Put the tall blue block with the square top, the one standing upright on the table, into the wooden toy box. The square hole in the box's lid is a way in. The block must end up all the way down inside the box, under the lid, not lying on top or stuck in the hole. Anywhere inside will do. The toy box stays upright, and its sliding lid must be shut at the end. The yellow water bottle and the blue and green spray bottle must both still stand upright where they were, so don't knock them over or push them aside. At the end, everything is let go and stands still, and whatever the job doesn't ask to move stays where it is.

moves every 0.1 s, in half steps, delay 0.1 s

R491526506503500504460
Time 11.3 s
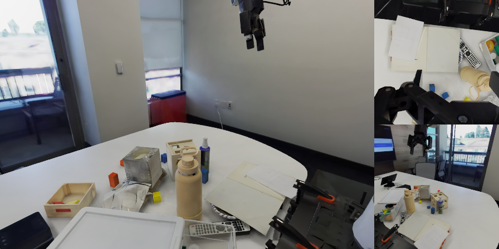C521 R554504429516596478441492420088e605433342

R484554511507500507460
R475580517510500510462
R470594516510502512471
R468598514511502514481
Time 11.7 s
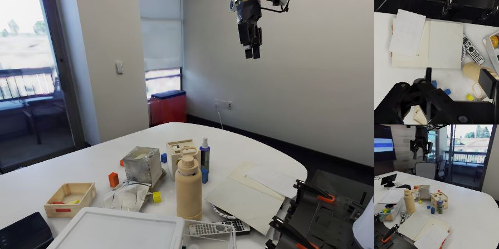C521 R552513432513598482441493419056e605433342

R475572507508502513490
R475570507508502513500
R471570509509502515500
R466582512511502516500
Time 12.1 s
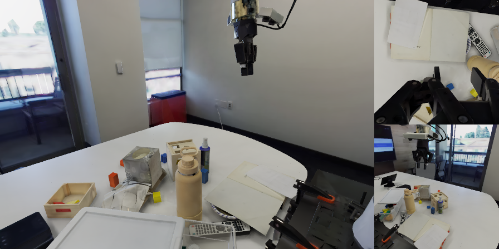C521 R548525434509599487441494419046e605434343

R473566509508502513500
R473570509508502513500
R470574512508502513500
R466584514509502515500
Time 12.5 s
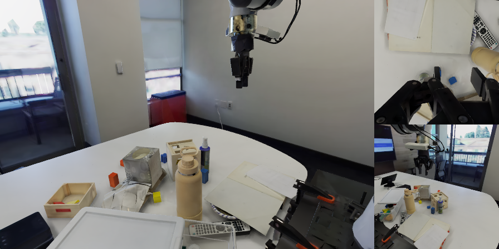C521 R545535436504600492441495419046e603434344

R474568511506502513500
R474572511508500513500
R472574515509500515500
R468582516511500516500
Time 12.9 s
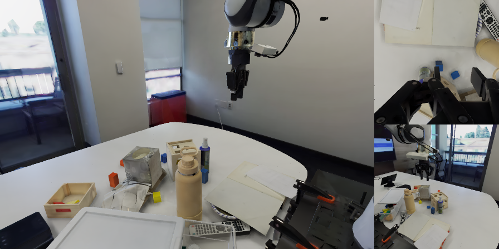C521 R541547438499600496441496420046e601434347

R476566513508500513500
R476570513508500513500
R472574515508500513500
R469584518511500514500
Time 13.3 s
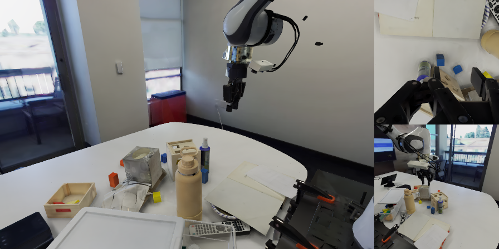C521 R538558440493600501440496420046e597436350

R476568515508500511500
R477572516508500511500
R473574519510500512500
R469584522513500514500
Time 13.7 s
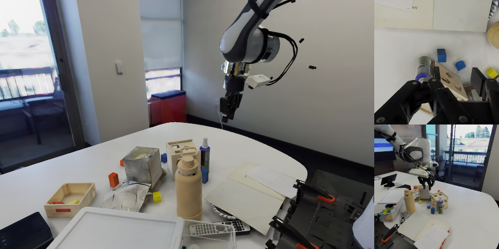C521 R535569442488599505440497420046e591438355

R476568515510498510500
R477574516510498510500
R475576519510500510500
R474584523512500512500
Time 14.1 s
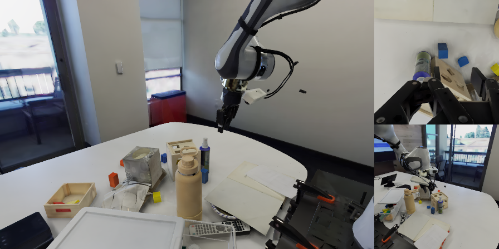C521 R531580444483598509440497420046e585442361

R482568522510500508500
R482572524510500508500
R477574529512500512500
R472582536513500514500
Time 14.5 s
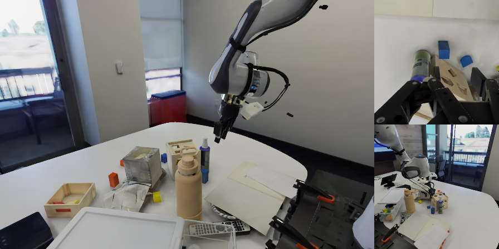C521 R528592445478596515440498420046e580448370

R478568533510500510500
R476576535510500510500
R472580538510502512500
R468584536510502512500
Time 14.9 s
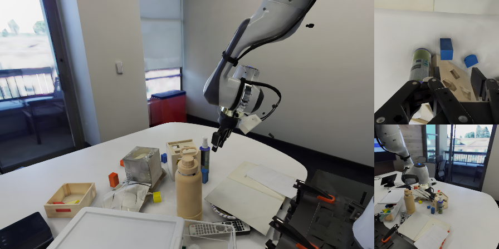C521 R526602446474595519441499419046e579454380

R474572533508502511500
R478568533505502507500
R478558533505502505500
R477548531505502505500
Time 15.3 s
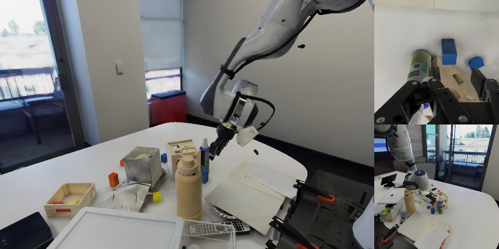C521 R524612448471594520440499420046e582464391

R476540527505500503500
R480534524
R484526523
R486522523
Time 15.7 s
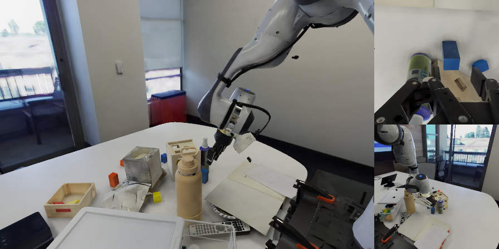C521 R522618450471593521440498420046e582470396

R486520521
R488520521
R488520521
R489514518
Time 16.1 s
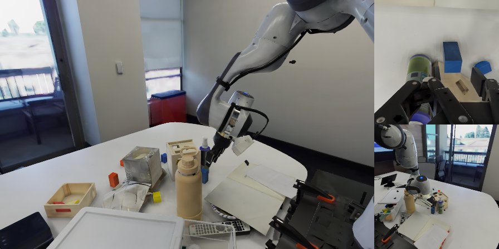C521 R521621450470593521440498420046e581473398

R491508518
R493504516
R493500516
R493500516
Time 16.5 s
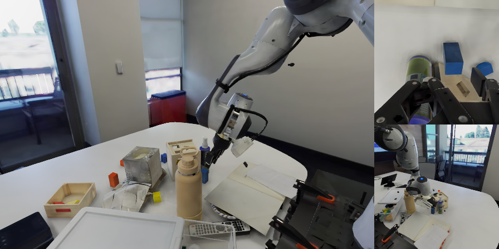C521 R521622451470593521439498420046e581474398

R494500513
R494500511
R497502507
R499502504
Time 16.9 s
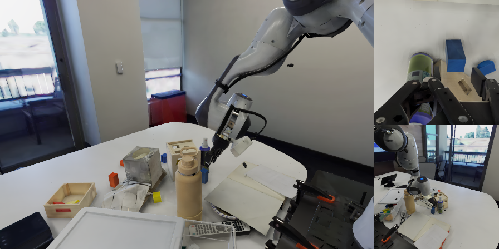C521 R520622452470593522440500420046e581475399

hold
hold
hold
hold
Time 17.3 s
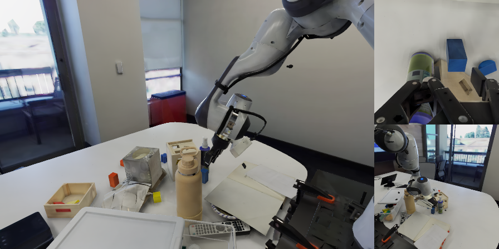C521 R520622453470593522440500420046e581475399

hold
hold
hold
hold
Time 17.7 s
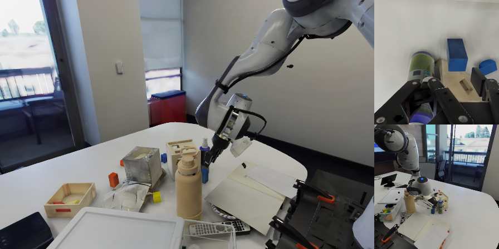C521 R520622453470593522440500420046e581476400

hold
R487518494500498502500
R476534492503496504500
R479534494
R482544501
R485546509503500504500
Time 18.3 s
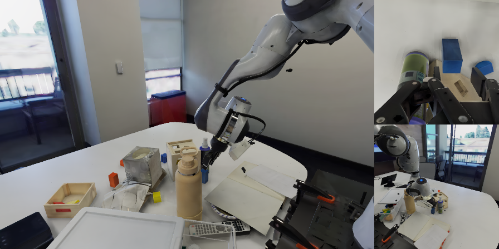C521 R517626451468592522442500419046e582480402

R486542513
R486538513
R490534512
R490528512
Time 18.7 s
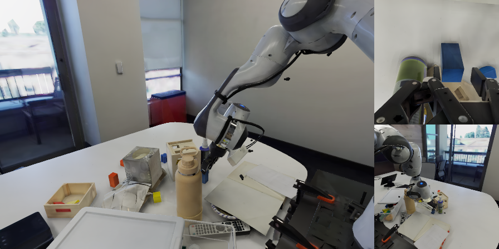C521 R516631452467592523442499419046e582485405

R490524510
R490524510502498500500
R491524508
R493520507
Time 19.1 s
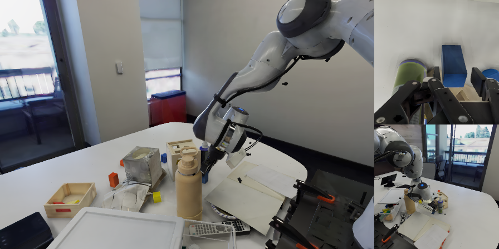C521 R515634453466591523442499418046e582489406

R495516507
R497510507
R497506505
R499504504
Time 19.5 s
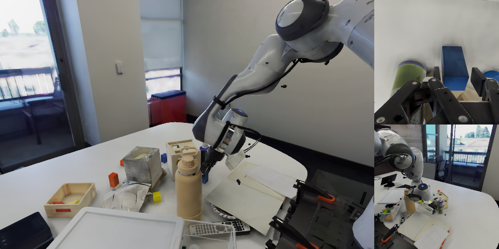C521 R514635453466591523442499418046e582490406

R498504502
R498504502
R500504502
R502504502
R502502502
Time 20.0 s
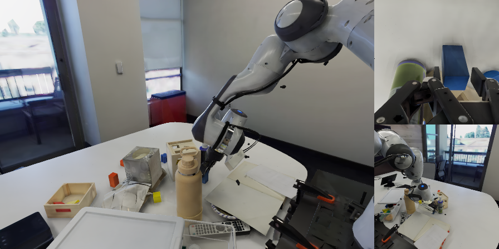C521 R514636453466591523443500418046e581491406

hold
hold
hold
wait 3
R500500498498502502460
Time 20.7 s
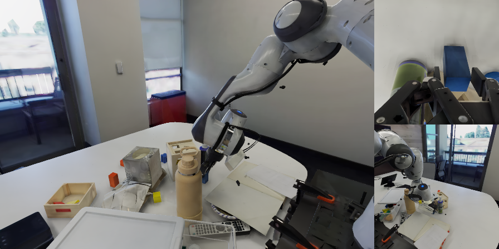C521 R514636454467591524443501418046e580491406

R500500498498502502460
R500500498498500502460
R500500498498500502467
R500500498498500502470
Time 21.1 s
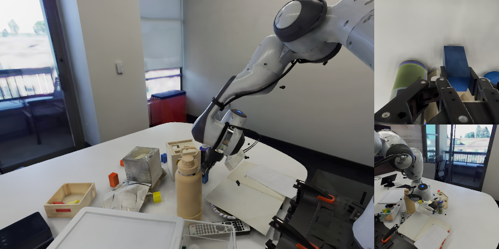C521 R514636454467591524443500418030e581491406

R500500498498500502470
R500500498500500500470
hold
hold
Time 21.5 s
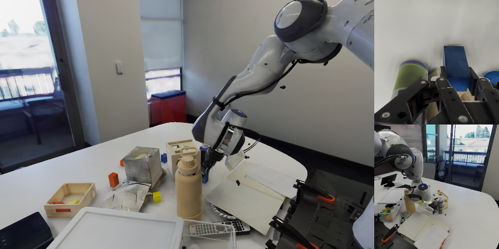C521 R514636454467591524442500418030e581491406

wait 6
R506472491500490500490
R513446483500480500490
R523400469500464500490
R533360457498452500490
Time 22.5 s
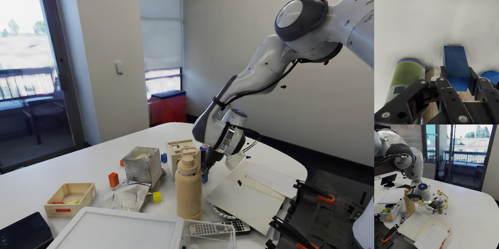C521 R513633453465591523448501415030e583487405

R528330452496444499490
R531362458495456497490
R524358455497456494490
R489368463497452494490
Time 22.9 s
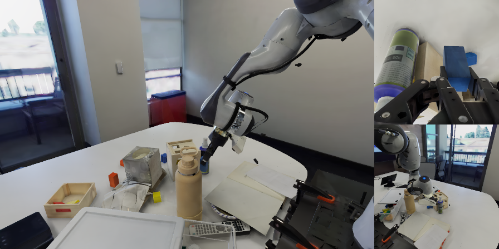C521 R514614450460590514467500405030e589471399

R455366476497444496490
R439386499499448496490
R430412519499454496490
R429438535499458496490
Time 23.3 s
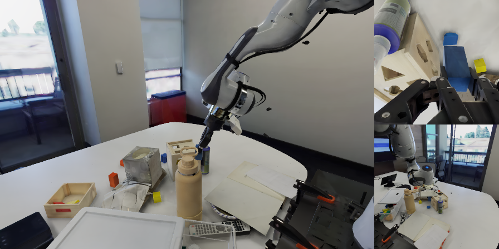C521 R503597448458591502495500400030e589461391

R445462534499468496490
R445478547500470498490
R441488556500468498490
R434496563498466498490
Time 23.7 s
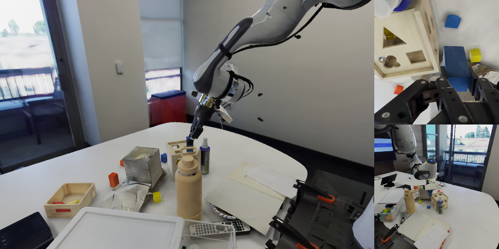C521 R496593451459591498508501400030e585462391

R440500560498472500490
R450512558498476500490
R461520552498480500490
R470522546498482500490
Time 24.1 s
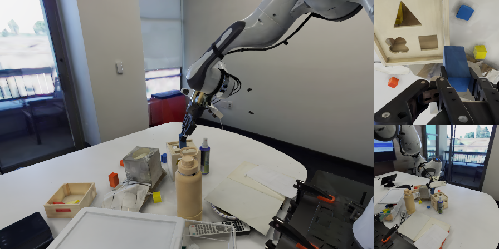C521 R489594458460591493519501402030e582468394

R475520543498484500490
R478516537498486500490
R481510532498488500490
R483506530498488498490
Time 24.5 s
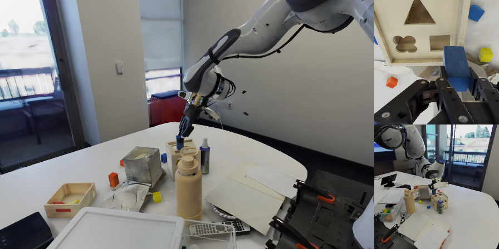C521 R486598462460591490524500403030e580474398

R485504527500488498490
R485504527500490498490
R486502525500490500490
R491500520498492500490
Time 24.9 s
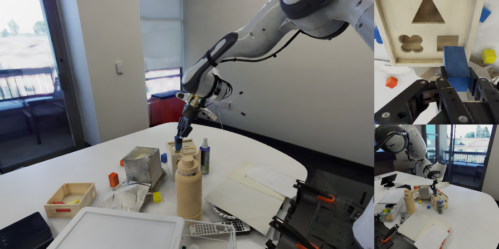C521 R484599464460591489527500404030e579477399

R495498515498492498490
R498494513498494498490
R498492511500494498490
R498492509
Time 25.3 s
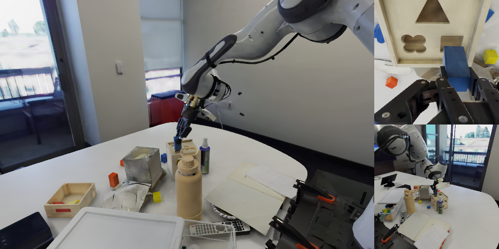C521 R484600465460591489527500404030e579478400

R499492508
R499492508
R499494506
hold
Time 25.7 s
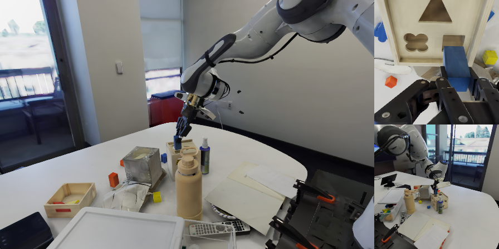C521 R484599466461591488530500404030e578479400

hold
hold
hold
hold
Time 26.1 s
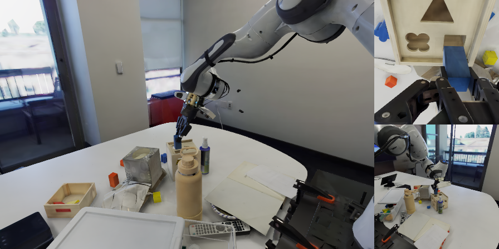C521 R484599466461591488530500405030e578479400

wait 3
R502506500
R506510497500504502490
R508514497
R506518497
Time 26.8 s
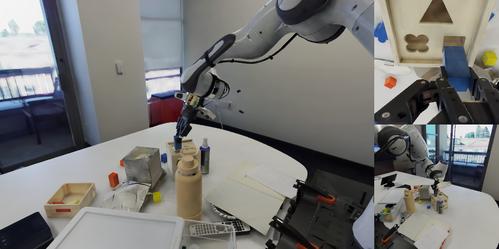C521 R484600466462591487530499405030e578479400

R504520499
R502520500
R500516502
R500510502
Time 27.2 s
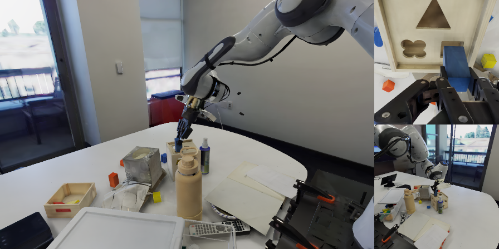C521 R485603465462591487530498405030e578480401

R499506504
R499502504
R499500504
R499500504
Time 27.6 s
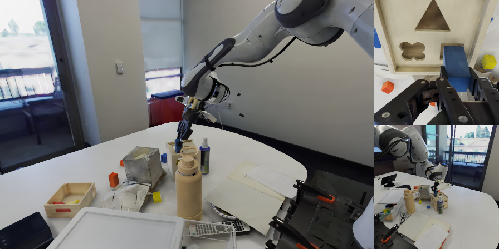C521 R485603466462591487529499404030e578481401

hold
hold
R503502495
R503500493
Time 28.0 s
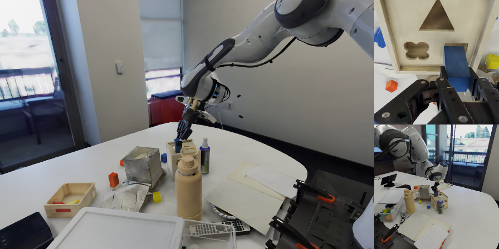C521 R484603466460591489528500404030e578481401

R503498495
R502496498
R502494498
R502494498
R502494498
R500494498
R500496498
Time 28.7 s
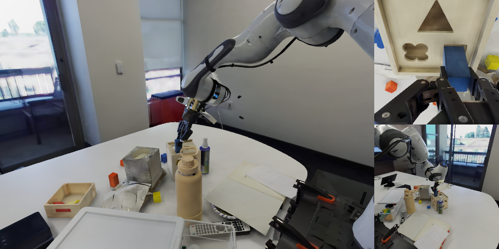C521 R485604466460591489528500404030e578481401

R502496498
R502496498
R502498498
hold
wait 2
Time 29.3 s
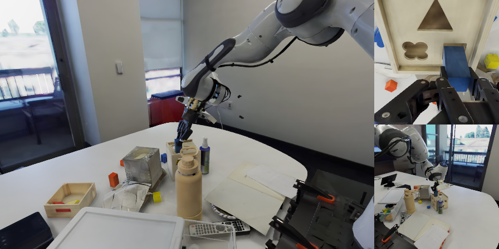C521 R485603466460591488528500404030e578481401

hold
R502502500
R504504497
R504506497
R502508498498500498490
R502506498
R500508498
R498512500
R496518503
R497520505
R497526505
R497532505
R497536505
R497536505
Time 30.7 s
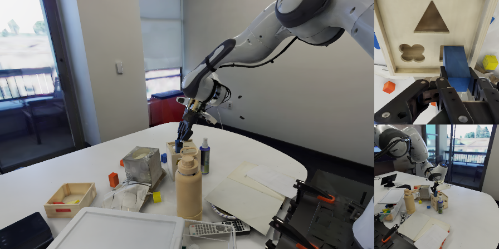C521 R485604465461591488528499404030e578481401

R495534505
R495528507
R493524507
R493522507
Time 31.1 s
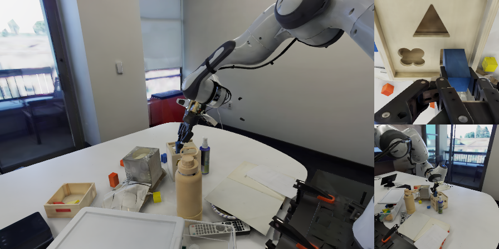C521 R486606464461591487528499404030e578482401

R494522509
R494520509
R492516510
R492508510
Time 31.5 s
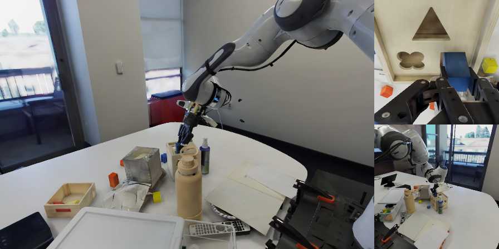C521 R485609464461591487528498404030e578483402

R494500509
R495494507
R499494504
R502496502
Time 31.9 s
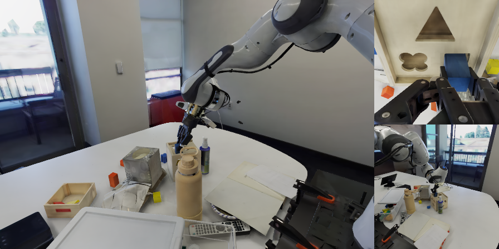C521 R484609465460591487528499404030e577485402

R502496502
R504496501
R504496501
R504496501
R504496501
R504496501
R504496499
R504498499
R504498499
R504498499
R504498497
R502498498
R502498498
R501498496
R501498496500500500520
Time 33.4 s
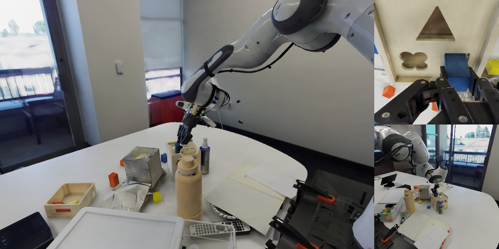C521 R485609466461591488529499404030e577484402

R501500496500500500520
R501500496500500500520
R501500496500500500513
R501502494
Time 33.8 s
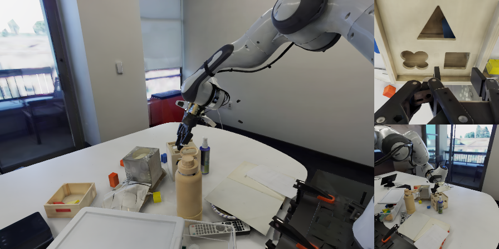C521 R484608466461591488529500404050e577484402

R503504493
R503504493
R501502494
hold
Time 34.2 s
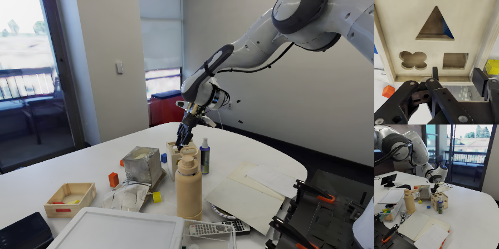C521 R485609466461591488529499404050e577484402

hold
hold
hold
R498496502
